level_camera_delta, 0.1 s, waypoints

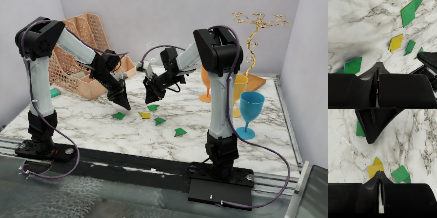R -67 609 966, -77 60 22, 22 -8 97, 0. L -150 645 970, 58 81 7, 81 -59 -1, 0. Camera 687, 0 56 83, 100 0 0

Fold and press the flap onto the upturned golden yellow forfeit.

R492531485497496502501 L495509505495497494500
